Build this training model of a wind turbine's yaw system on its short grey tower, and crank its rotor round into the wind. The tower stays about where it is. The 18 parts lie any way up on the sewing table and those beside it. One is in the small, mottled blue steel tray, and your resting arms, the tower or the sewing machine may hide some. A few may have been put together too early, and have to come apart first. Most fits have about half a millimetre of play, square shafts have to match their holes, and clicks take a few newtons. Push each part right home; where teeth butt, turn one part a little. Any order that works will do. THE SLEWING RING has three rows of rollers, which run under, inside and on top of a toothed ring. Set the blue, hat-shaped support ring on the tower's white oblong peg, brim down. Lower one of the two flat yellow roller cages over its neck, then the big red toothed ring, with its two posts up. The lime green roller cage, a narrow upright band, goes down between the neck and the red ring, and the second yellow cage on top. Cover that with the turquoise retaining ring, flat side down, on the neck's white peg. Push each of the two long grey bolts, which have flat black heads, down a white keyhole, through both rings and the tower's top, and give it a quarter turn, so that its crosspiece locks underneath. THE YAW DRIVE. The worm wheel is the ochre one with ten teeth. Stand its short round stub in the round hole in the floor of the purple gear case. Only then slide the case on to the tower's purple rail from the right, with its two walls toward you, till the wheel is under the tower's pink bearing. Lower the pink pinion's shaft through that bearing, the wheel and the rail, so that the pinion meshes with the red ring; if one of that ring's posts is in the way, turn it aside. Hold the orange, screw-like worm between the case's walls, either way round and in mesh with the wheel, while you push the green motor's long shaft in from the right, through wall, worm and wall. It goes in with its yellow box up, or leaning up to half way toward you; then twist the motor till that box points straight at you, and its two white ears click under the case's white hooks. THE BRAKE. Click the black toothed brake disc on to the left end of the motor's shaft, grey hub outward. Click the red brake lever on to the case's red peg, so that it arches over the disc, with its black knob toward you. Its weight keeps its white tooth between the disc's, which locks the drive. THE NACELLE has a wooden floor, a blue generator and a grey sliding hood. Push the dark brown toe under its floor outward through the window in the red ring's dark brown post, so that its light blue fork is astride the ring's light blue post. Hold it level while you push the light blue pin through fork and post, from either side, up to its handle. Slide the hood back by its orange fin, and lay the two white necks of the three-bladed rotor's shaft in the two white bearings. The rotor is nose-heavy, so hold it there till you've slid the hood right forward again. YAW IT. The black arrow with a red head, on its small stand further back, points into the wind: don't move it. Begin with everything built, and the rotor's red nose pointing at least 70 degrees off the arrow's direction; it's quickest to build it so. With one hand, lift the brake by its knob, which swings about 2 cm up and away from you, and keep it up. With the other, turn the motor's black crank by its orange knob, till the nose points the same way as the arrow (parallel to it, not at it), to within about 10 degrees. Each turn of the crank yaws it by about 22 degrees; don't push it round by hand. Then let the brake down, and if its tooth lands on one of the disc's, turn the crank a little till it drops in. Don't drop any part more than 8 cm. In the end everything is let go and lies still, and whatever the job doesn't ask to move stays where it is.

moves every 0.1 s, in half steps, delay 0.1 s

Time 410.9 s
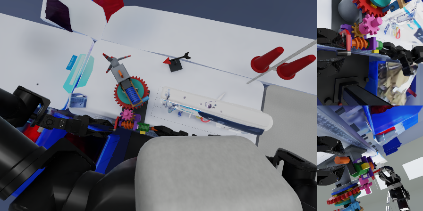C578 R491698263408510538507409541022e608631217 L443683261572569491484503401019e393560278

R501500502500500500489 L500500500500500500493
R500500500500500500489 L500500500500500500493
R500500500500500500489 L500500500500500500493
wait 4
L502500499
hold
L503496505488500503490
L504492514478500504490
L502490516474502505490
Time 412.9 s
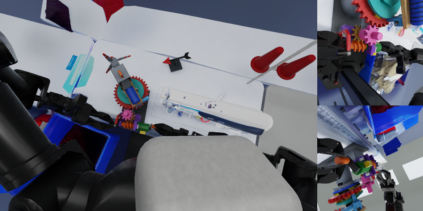C578 R491697267408510538507409541019e608630218 L444680266569566470484474405015e407561289

R503476520
R503470520
R503472518
R501470510
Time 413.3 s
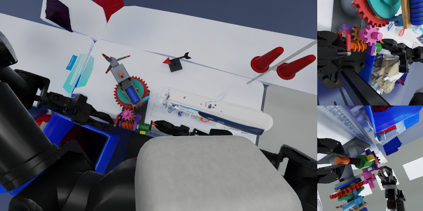C578 R492693270408511538506409541019e609629219 L444680266569566470484474405015e407561289

R499468504
R500464500
R499468498
R497472490
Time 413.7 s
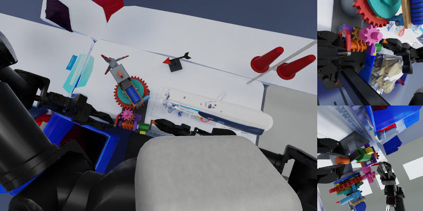C578 R492688271408511538506409541019e612626218 L444680266569566470484474405015e407561289

R496474485
R497474480
R497478480
R496484476
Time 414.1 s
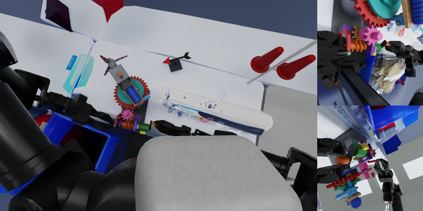C578 R491683268408510538507409541019e614625216 L444680266569566470484474405015e406561289

R494488470
R493490467
R494492469
R494500469
